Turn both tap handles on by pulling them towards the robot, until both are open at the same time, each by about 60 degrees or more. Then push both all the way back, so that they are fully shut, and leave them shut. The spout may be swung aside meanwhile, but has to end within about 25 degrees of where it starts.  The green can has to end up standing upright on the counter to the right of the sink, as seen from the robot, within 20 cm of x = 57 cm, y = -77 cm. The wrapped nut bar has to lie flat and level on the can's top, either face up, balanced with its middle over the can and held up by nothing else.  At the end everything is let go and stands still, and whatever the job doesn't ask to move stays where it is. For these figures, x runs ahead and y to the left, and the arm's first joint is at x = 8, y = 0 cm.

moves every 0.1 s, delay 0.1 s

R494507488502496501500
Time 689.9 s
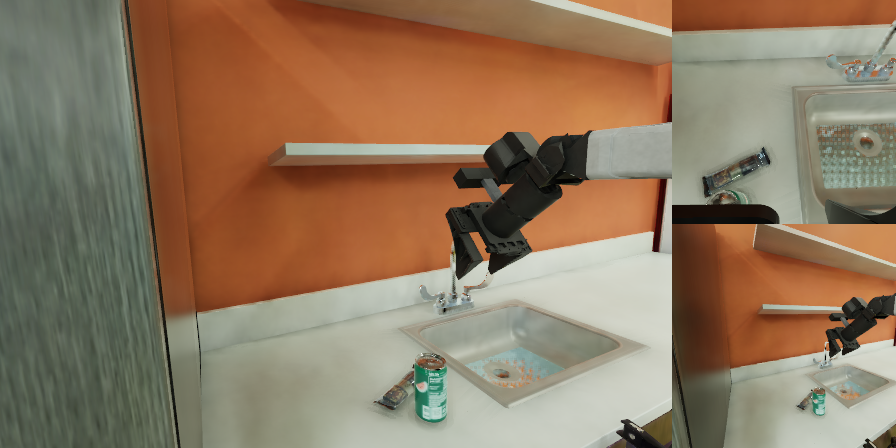C508 R563547401471564571593502536074

R489515476503492501500
R485525463502488501500
R488528469499490499500
R487531470499489499500
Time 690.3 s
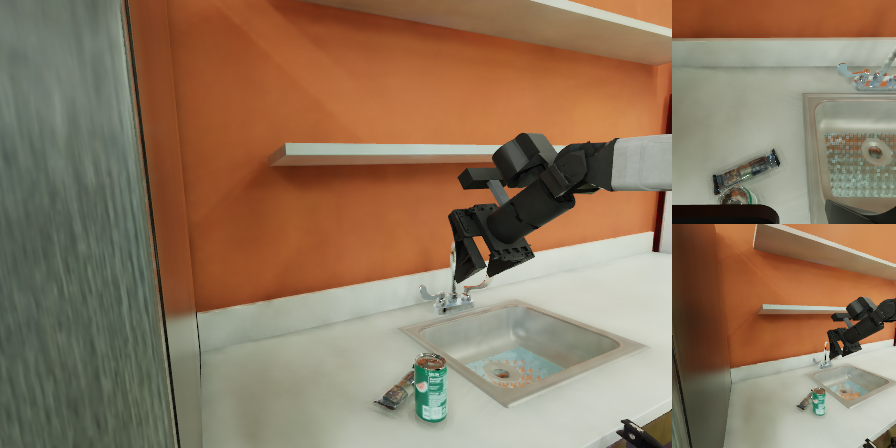C508 R560548395465558573591503542074

R486534469500488499500
R485538462501487499500
R489532470500489499500
R491536475500491499500
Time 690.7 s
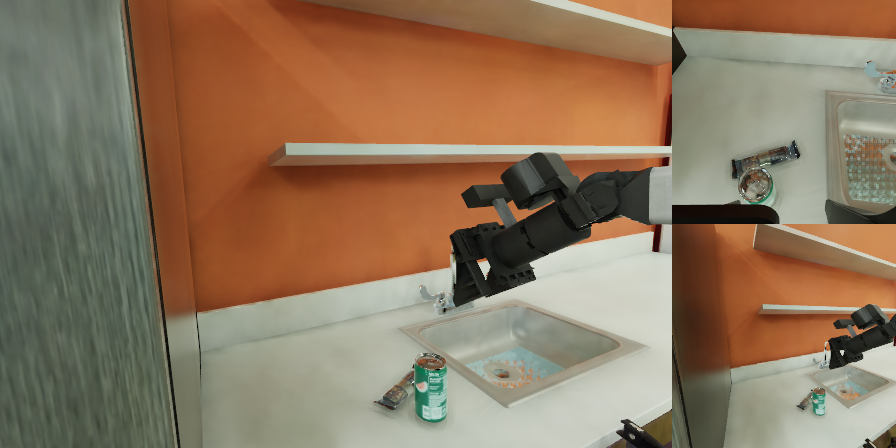C508 R555554385455554571585502552074

R492542478501492499500
R492550474501491499500
R496544478499494498500
R499540486499496498500
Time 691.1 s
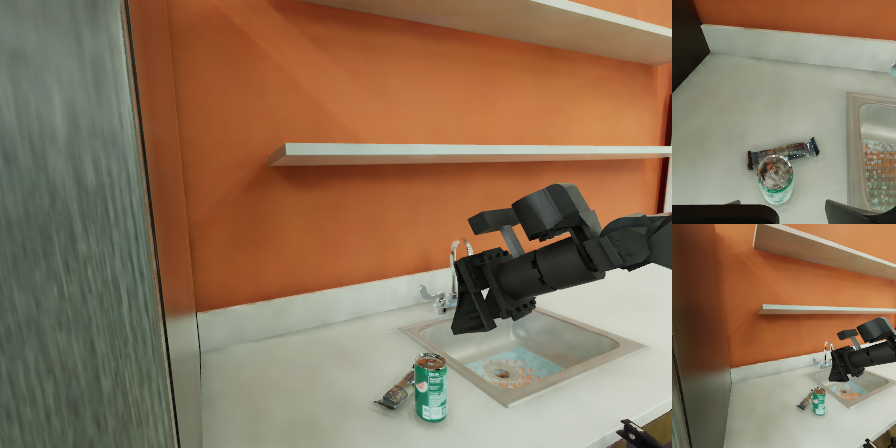C508 R551563379447548570580502559074

R501537493500498499500
R503538494
R504537493498499497500
R503532494499499497500
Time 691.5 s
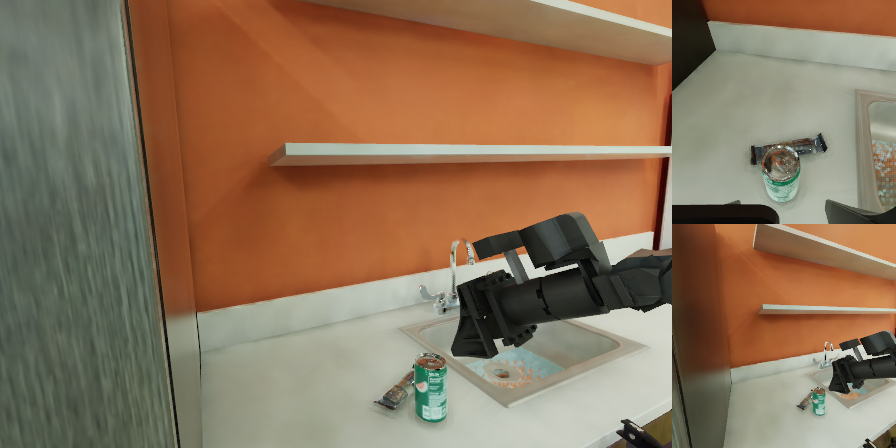C508 R550570378445545570579502561074

R503529493499499497500
R503528493498499497500
R504527494498499497500
R504526494498500497500
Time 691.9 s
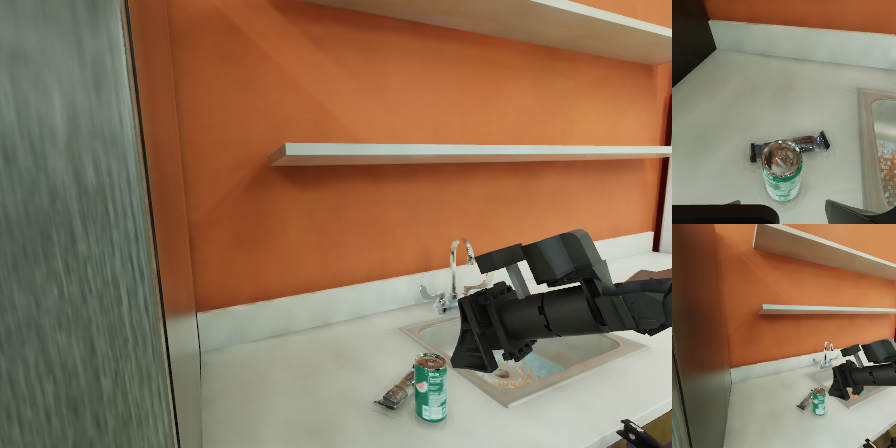C508 R550574378444543571579502561074

R504526494498500497500
R504524494498500497500
R504521494497499497500
R504519494497499496500
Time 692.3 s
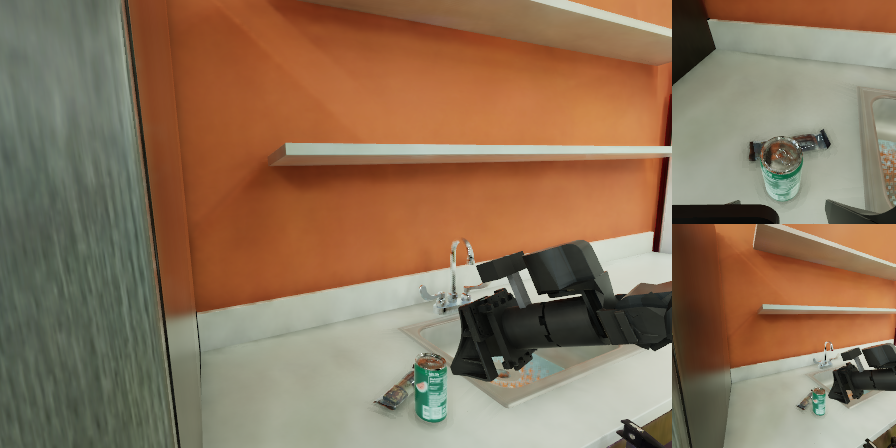C508 R550576378444542571579502561074

R503517494497499497500
R504517495497500497500
R504517495497500497500
R503514495498500497500
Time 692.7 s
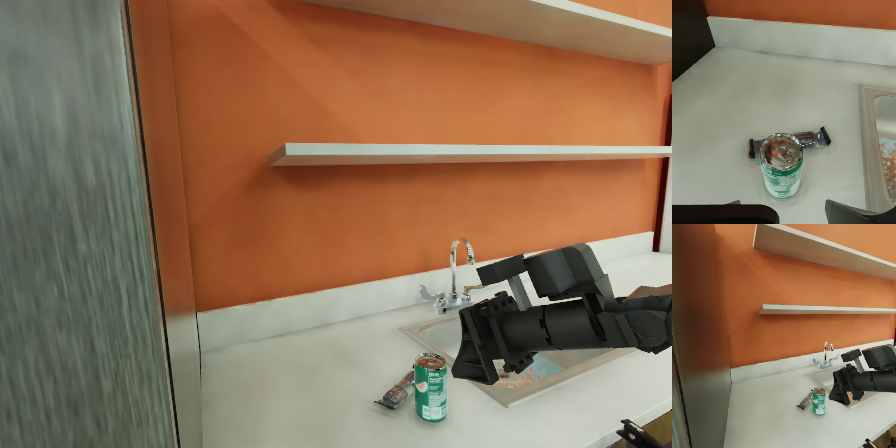C508 R550578377444543571579502561074

R502508497
R501504499
hold
hold
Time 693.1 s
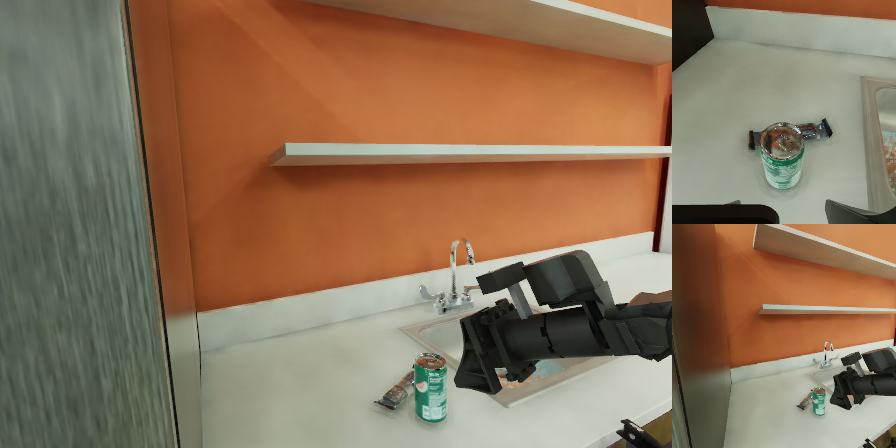C508 R551581376444545570579502561074

hold
hold
hold
R493510509501499501500
R485519518503499502500
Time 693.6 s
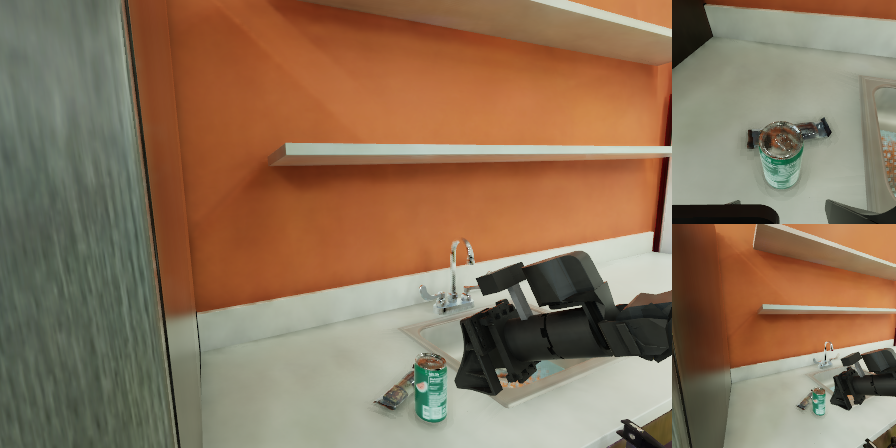C508 R551580377444543571579501561074

R487526516500500501500
R489534513498500499500
R487527515
R488520514499500500500
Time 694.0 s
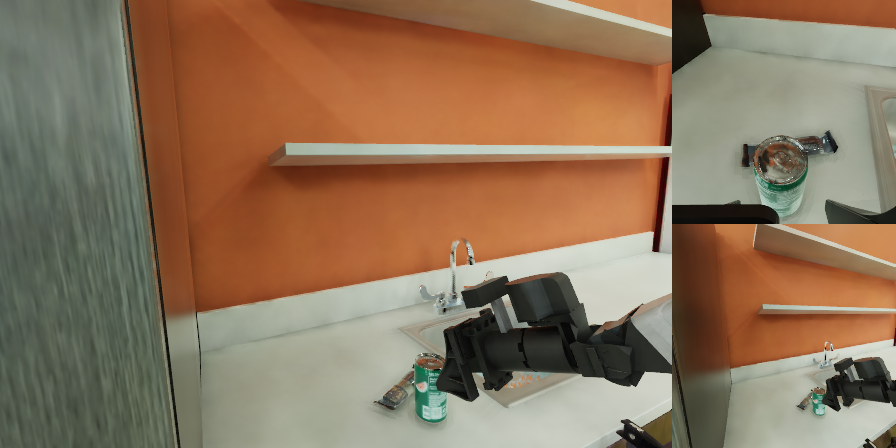C508 R545587384443538573579501561074

R491518511
R491512511500500500500
R491510511
R492506510
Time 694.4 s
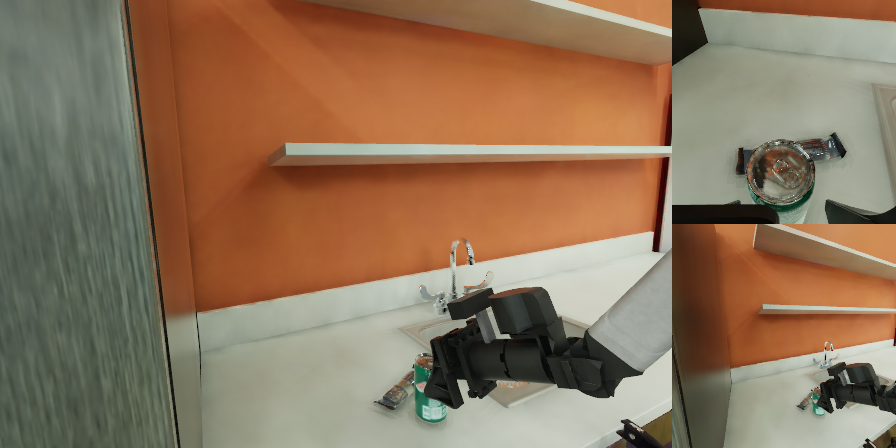C508 R542593388443538573579501562074

R492503510
R491498512
R490495513
R488493515502500503500
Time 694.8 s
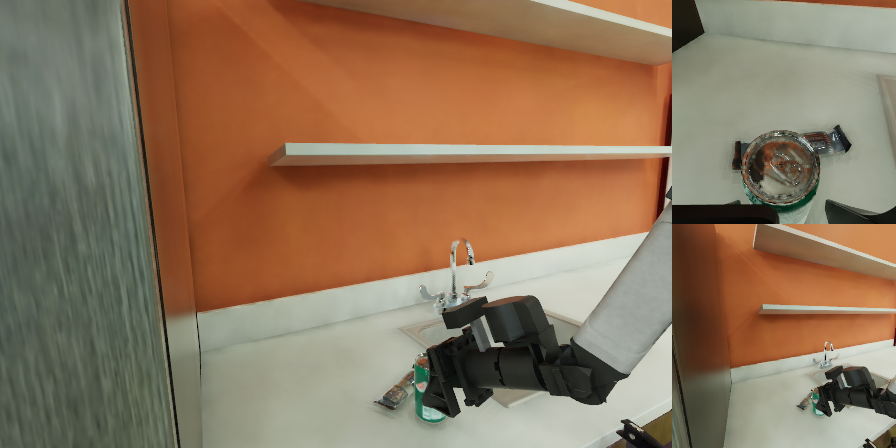C508 R542597389444541572579501561074

R487492516503500503500
R488493515502500503500
R490493512502500502500
R491491511502500503500
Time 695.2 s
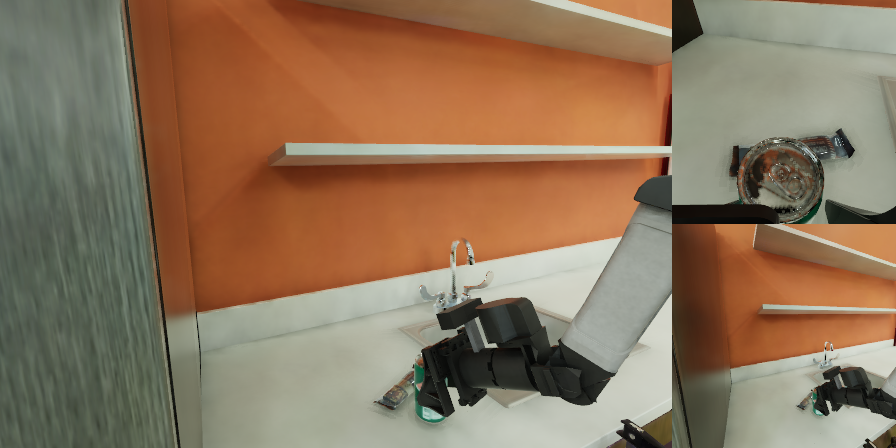C508 R540598391443540572579501561074

R492490510502500503500
R492490510502500502500
R492490509502500502500
R492490509502500502500
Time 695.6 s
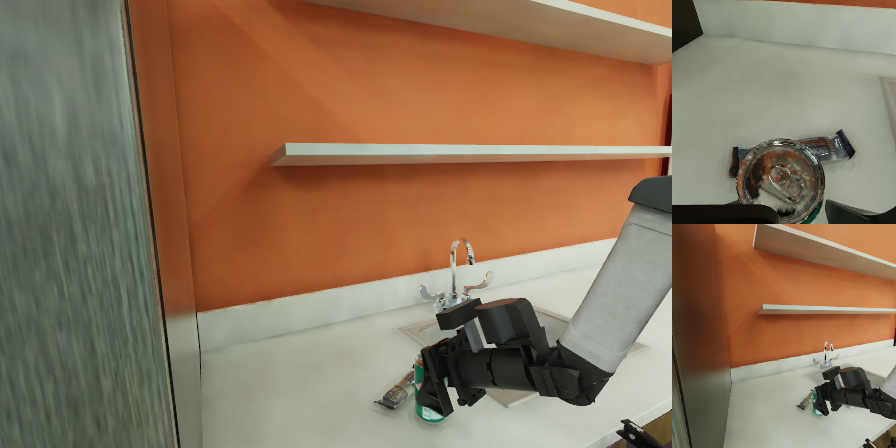C508 R539598391443539572579501561074

R495493507
R497498503
hold
hold
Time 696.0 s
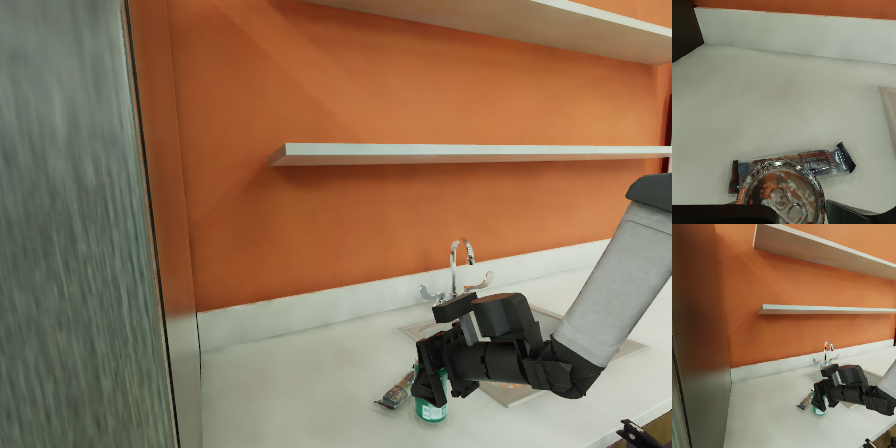C508 R538596393443537573579501561074

hold
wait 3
R500500500500500501493
R500500500500500500493
R500500500500500500487
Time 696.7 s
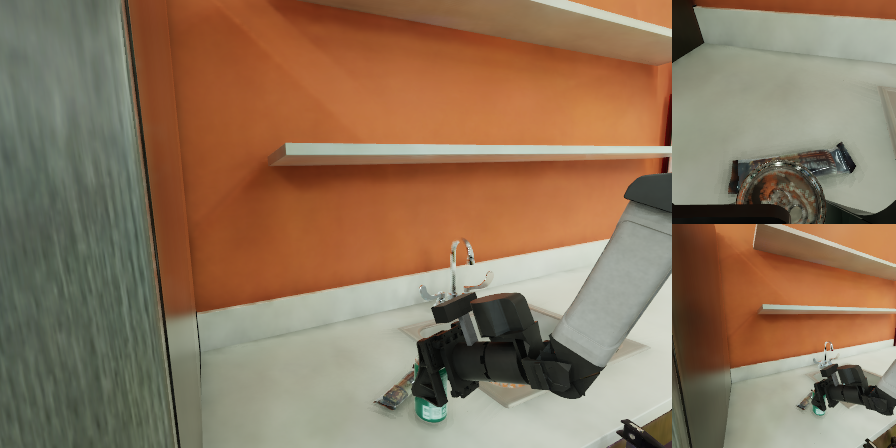C508 R538596393443537573579501561067

R500500500500500500487
R500500500500500501487
R500500500500500500487
R501500500500500500493
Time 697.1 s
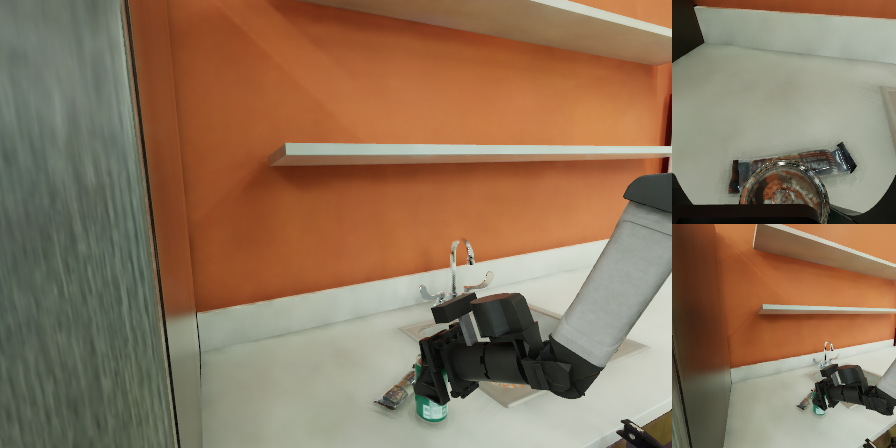C508 R538596393443537573579501562055

R501500500500500500487
R501500500500500500493
R501500500500500500493
R501475500500500500493
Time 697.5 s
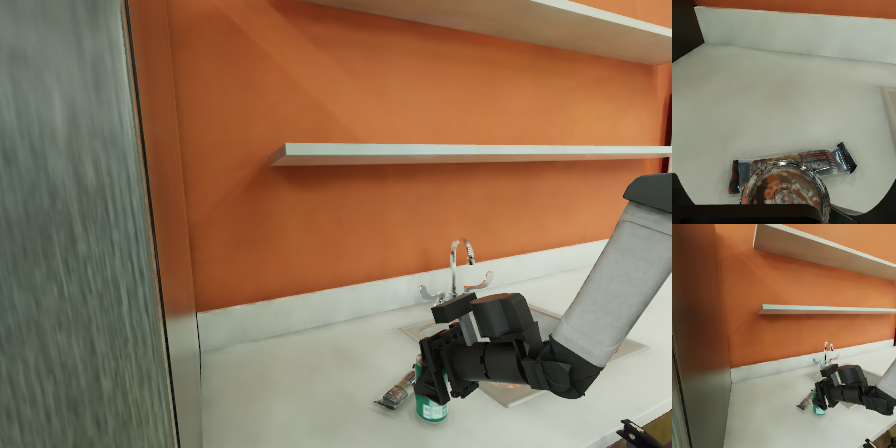C508 R538596393443537573579501562054

R502451501
R515437509503504502490
R522425524509507507490
R531440532510509507490
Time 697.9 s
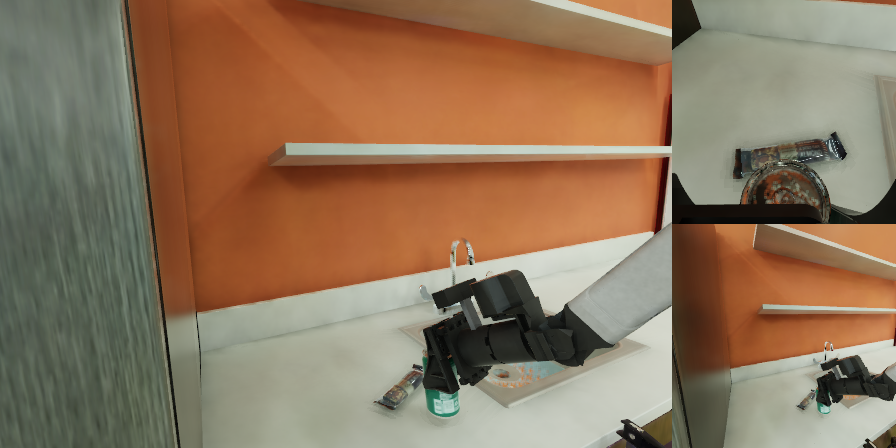C508 R542589391447546571580501560054

R535463529508508505490
R535482522505506502490
R525488514503503501490
R524487514504503501490
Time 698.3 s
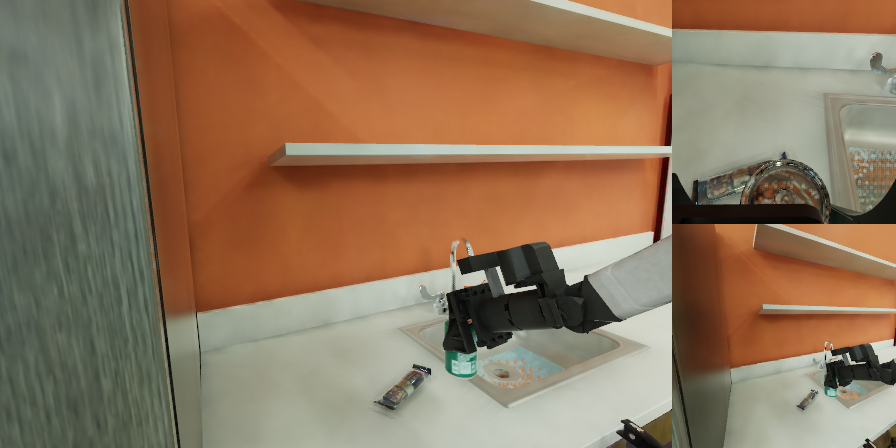C508 R555580400455541579588502548054

R528486516505503501490
R535486521505506501490
R526486517505504500490
R525487518505503500490
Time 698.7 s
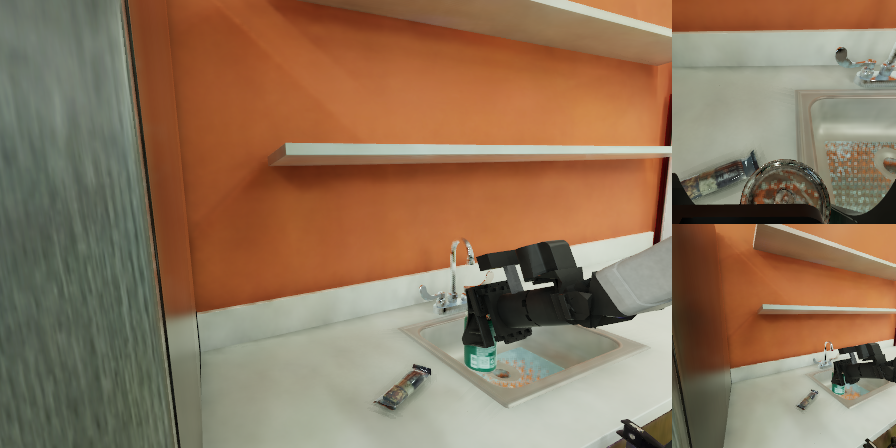C508 R566581405462542583592503540054

R527485521506503500490
R535484525506505500490
R526484521506504500490
R526483521506503500490
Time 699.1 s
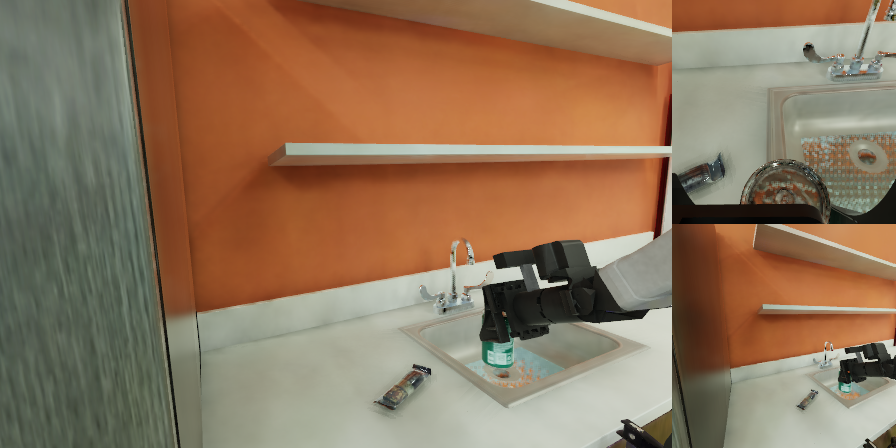C508 R577581409469542585595503532054

R529484522506504500490
R536484525506506499490
R528484521506504499490
R528484521506504499490
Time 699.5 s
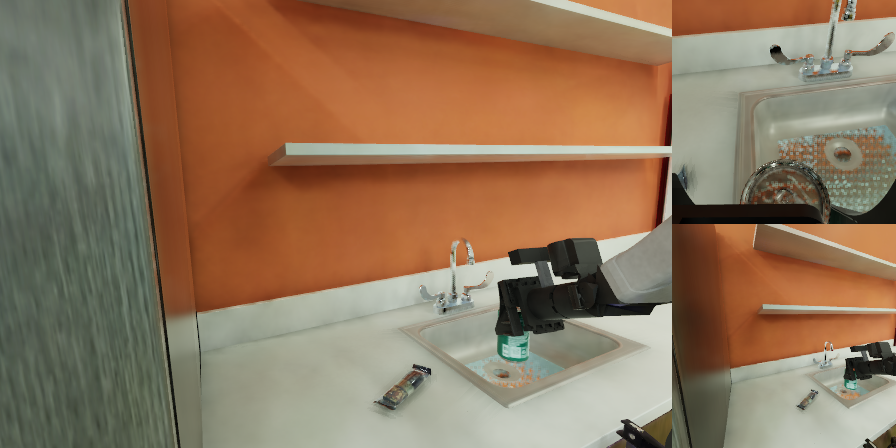C508 R587582414477542588597504524054

R531485523506504499490
R538485525506506499490
R530485521505504498490
R530485521505504498490
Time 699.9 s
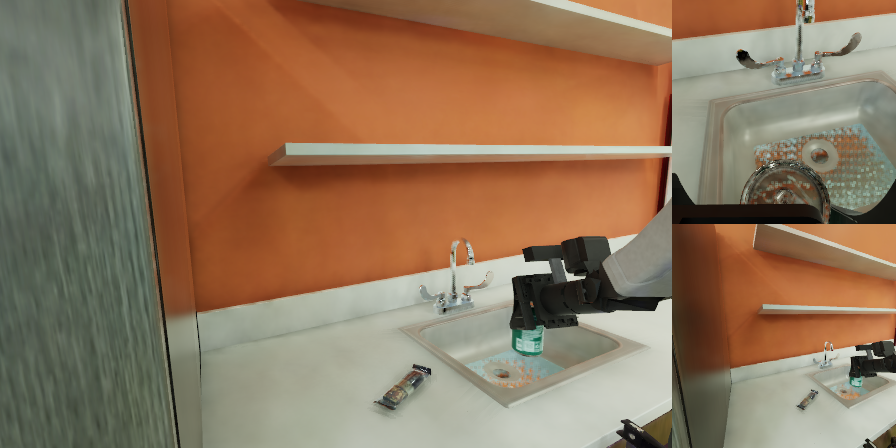C508 R598582420484541590599504516054

R532485522505505498490
R539486524505506498490
R532485520505505498490
R532485521506505498490
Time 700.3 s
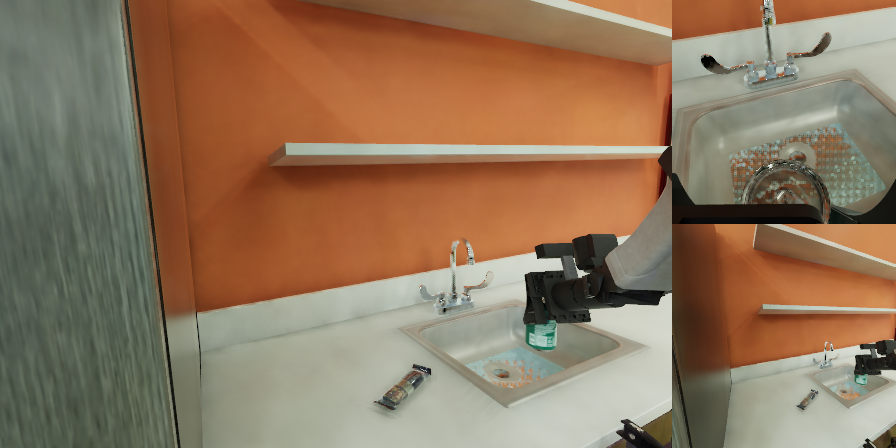C508 R609582425491542590600504508054

R534485523506505498490
R541486524505507498490
R534486519505506498490
R534485520505506498490
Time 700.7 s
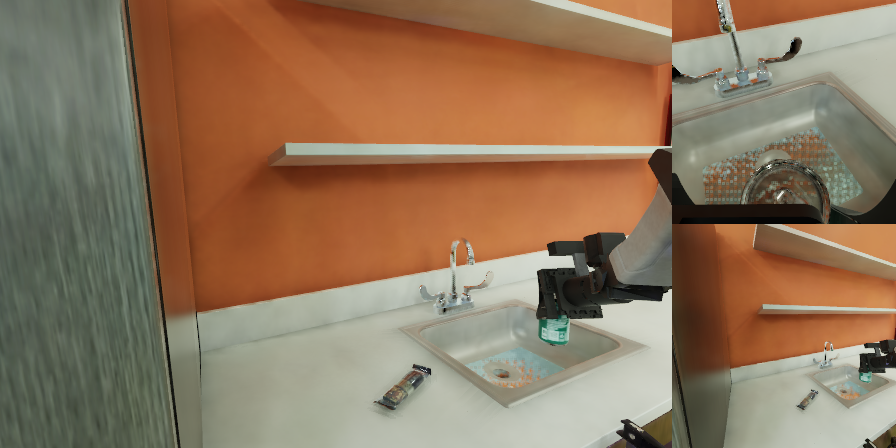C508 R619582430498541591600504500054

R537486522504507498490
R544486524504509498490
R536487518504508498490
R536488517503508498490
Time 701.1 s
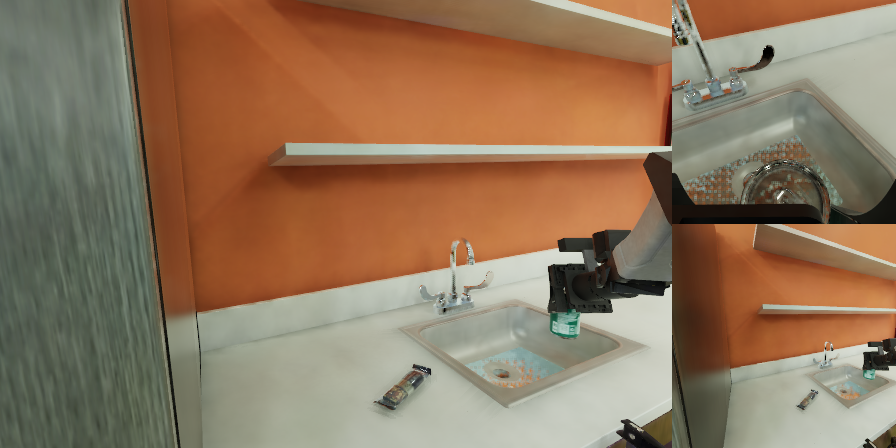C508 R630582436505540591600503493054

R539490519503508498490
R545489522503510498490
R538489516503509498490
R538488516503509499490
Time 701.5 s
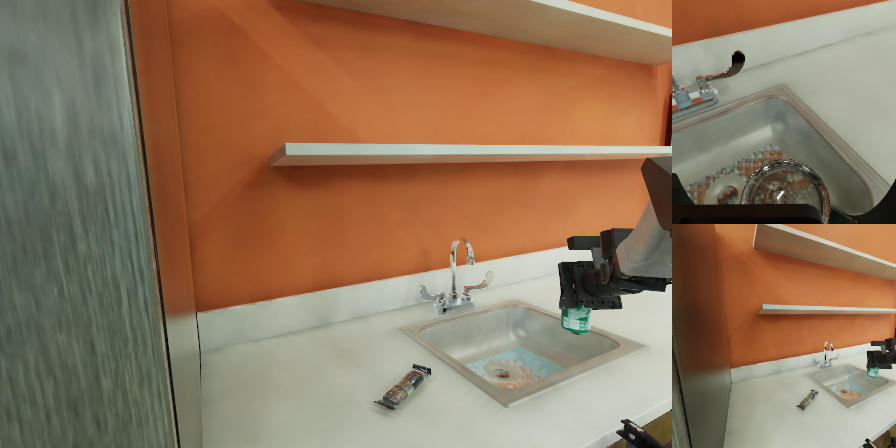C508 R641582442513540591599502485054

R540489518503509499490
R546489521503511499490
R539489515503509499490
R539489515503510499490
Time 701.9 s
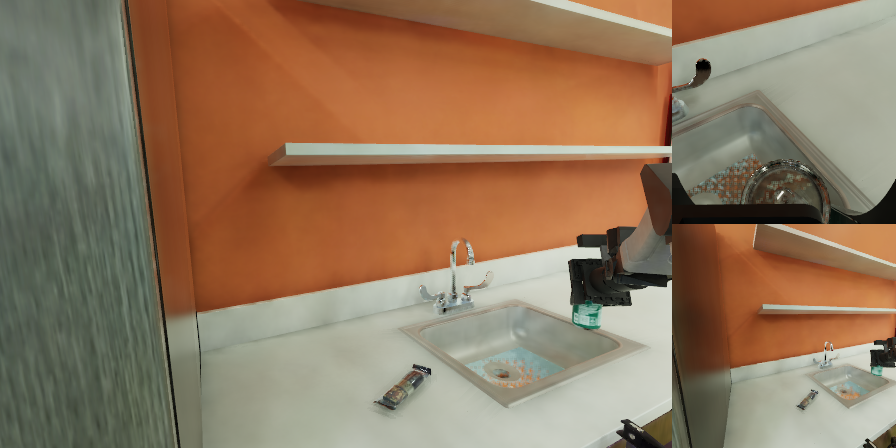C508 R652583447520540589597502477054

R541488517503510499490
R546488520504511498490
R539488514503509498490
R540489514503510498490
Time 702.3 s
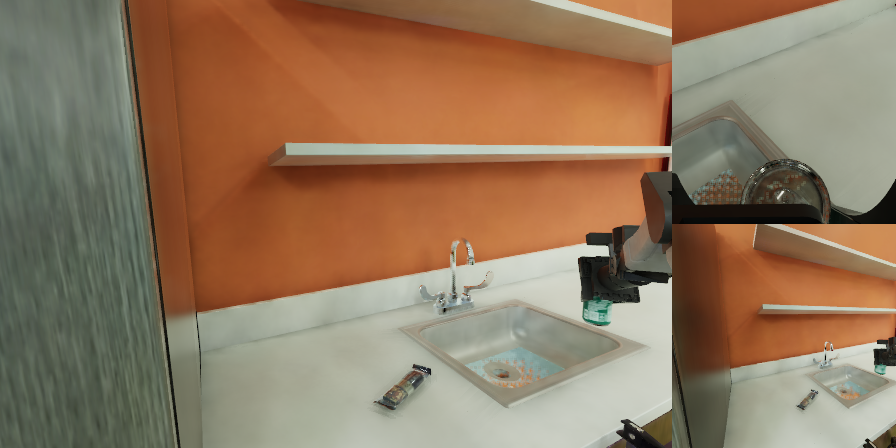C508 R663583453528540587595502469054

R543489516503510499490
R547488519503511498490
R539488513503510498490
R540487513503510498490
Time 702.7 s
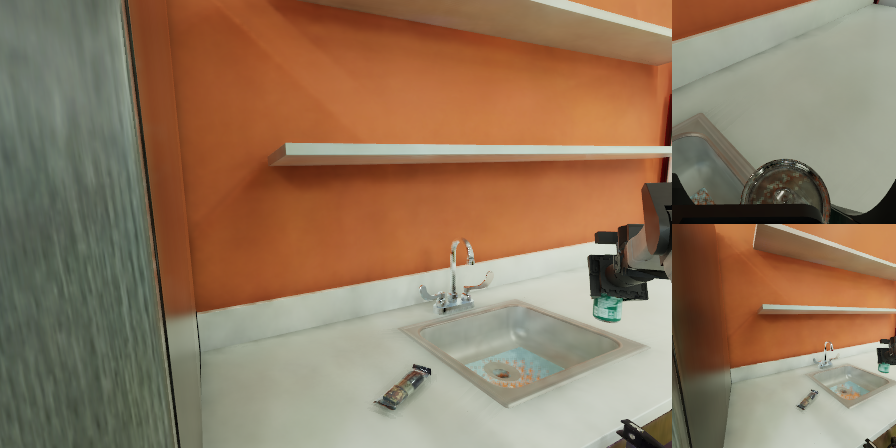C508 R674584458535541584592502461054

R543487515503511498490
R548487519504511498490
R540488512504510498490
R540492511504510498490
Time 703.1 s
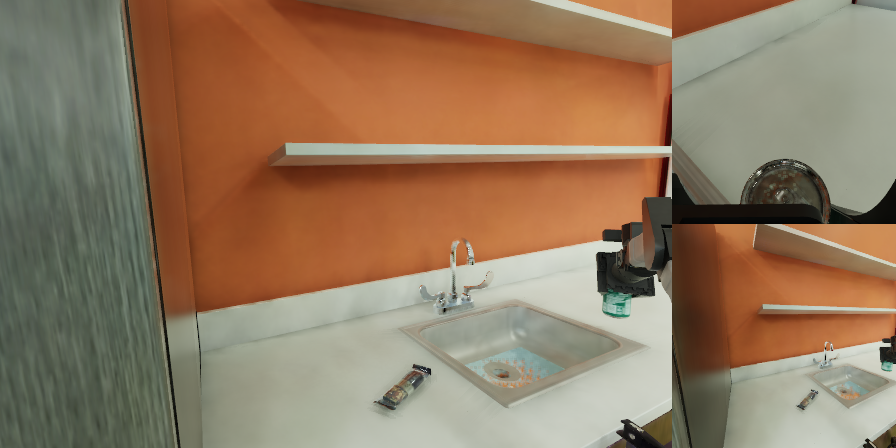C508 R685584464542541581589501454054

R542495513503510498490
R544496516503510498490
R533495510503508498490
R524499506504506498490
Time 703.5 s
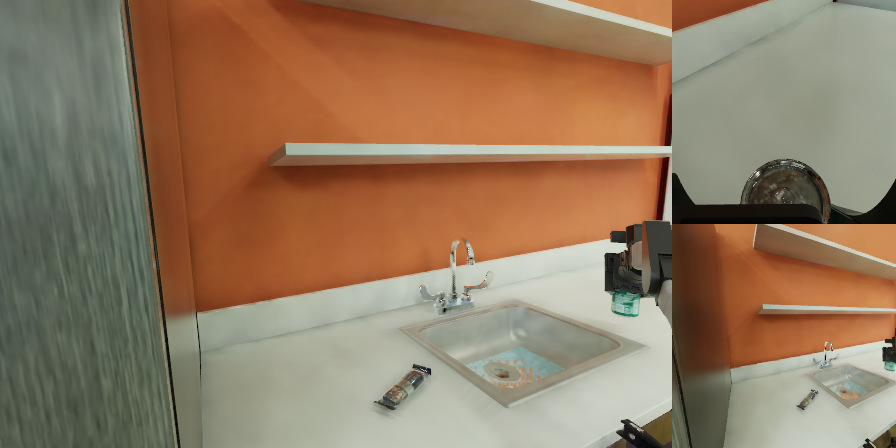C508 R696587469548541577585501447054

R518501504504505498490
R515503505503504498490
R513504504503503498490
R512502503503503498490
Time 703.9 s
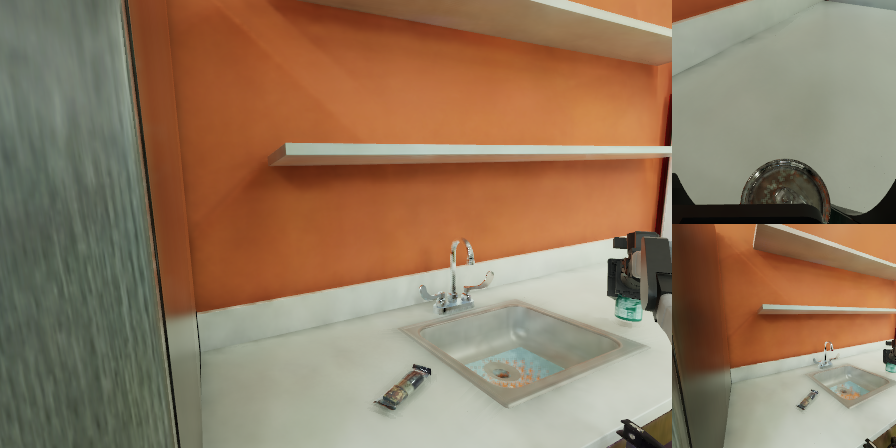C508 R699592471551541576583501444054

R511499502503502498490
R511492502504502498490
R510493501503502498490
R509496500503502498490
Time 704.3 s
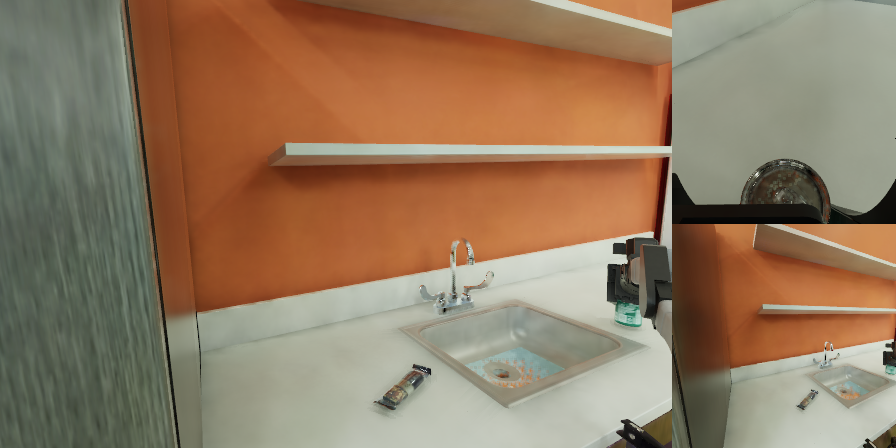C508 R700595471551541576583501444054

R509499500503502498490
R508502499502502499490
R507503498
R507502497
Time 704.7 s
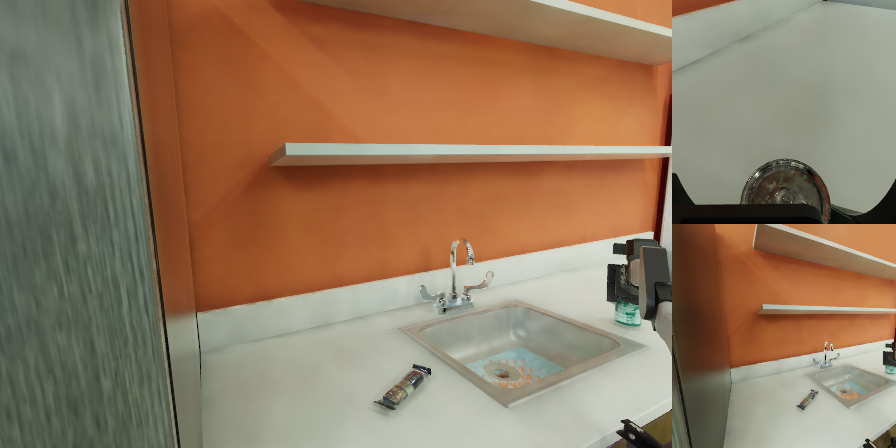C508 R700595472552539576583501444054

R507501498
R507502498
R507502497
R507501497
R507501497
R506502497
R504501498
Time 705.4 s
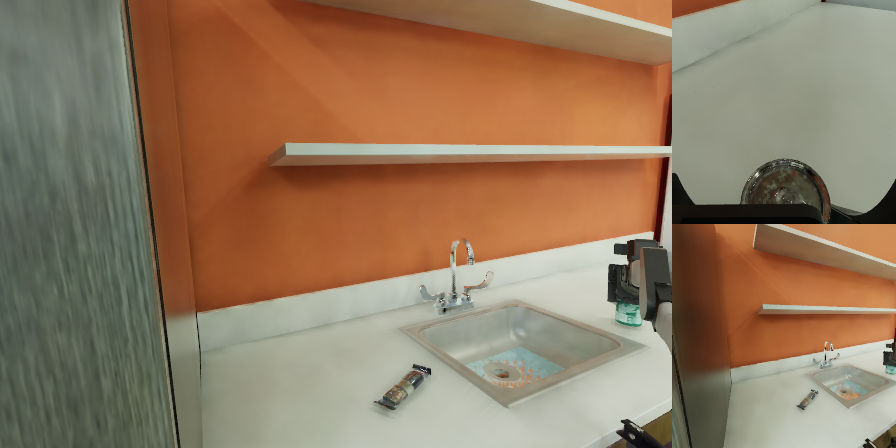C508 R701595472552539576582501443054

R502501498
R501501499
hold
hold
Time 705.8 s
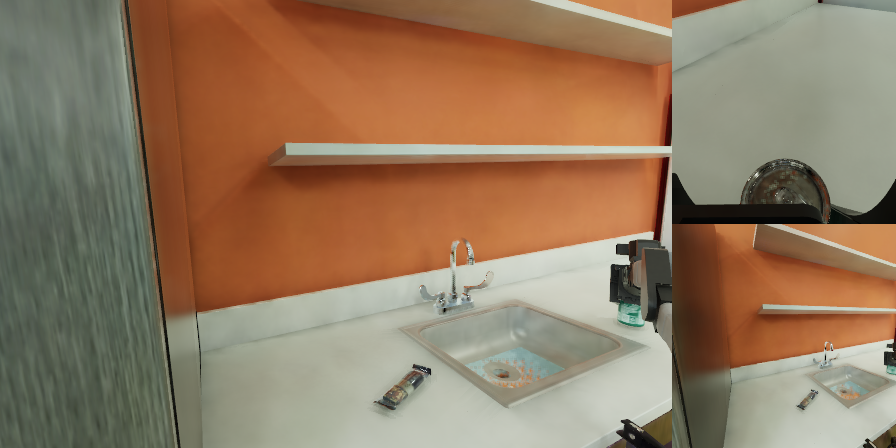C508 R702595472553538576582501442054

R500501500500500500521
R500501500500500500521
R499502500500500500515
R498502501
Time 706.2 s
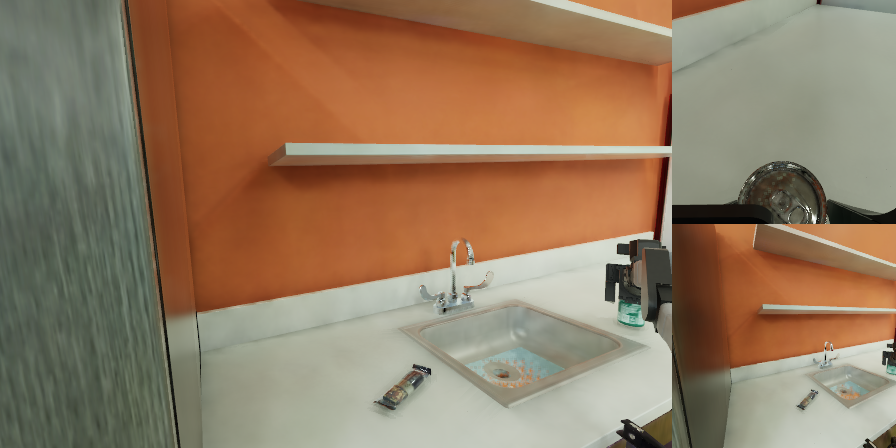C508 R703595471554538576581501442076

R497503500
R497504500
R497504500
R497504500
R489501488
R480498476
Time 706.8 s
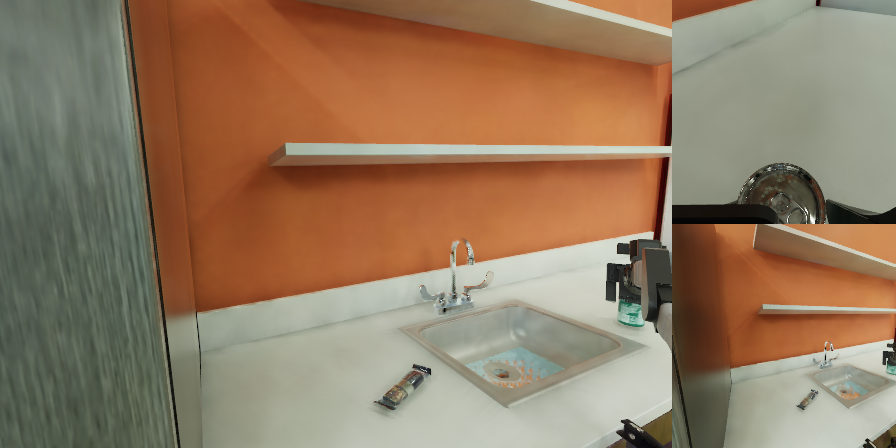C508 R703595471554537576581501442074

R476491471
R472467478504500501500
R469451486510500502500
R472450491510501502500
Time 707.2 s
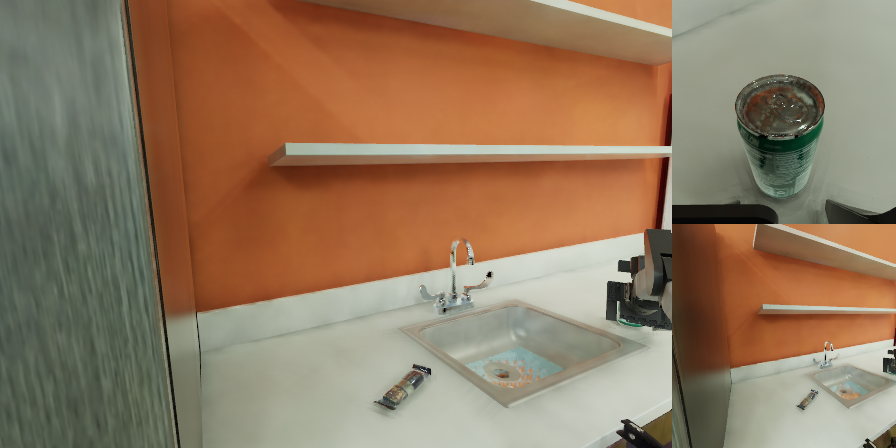C508 R695604461552543573581502441074

R466460503512501507500
R458472514513501512500
R458481516511501513500
R456482517512502515493
